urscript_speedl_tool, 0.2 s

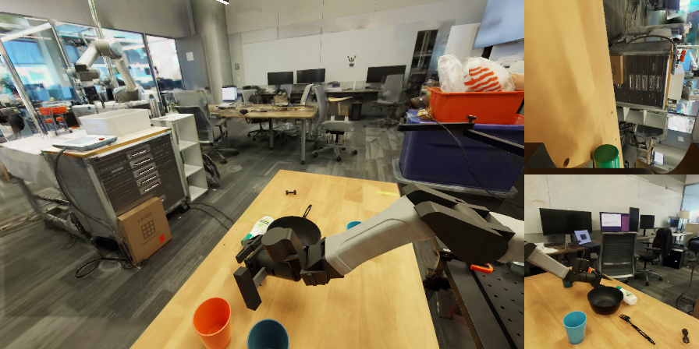R -66 469 474, -77 37 53, -28 -93 24, 48. Camera 519, -3 43 90, 100 6 0

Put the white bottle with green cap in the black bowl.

speedl(in_tool([-0.003, -0.003, 0.001, 0.01, 0.01, -0.04]), a=5)
rq_move(86)
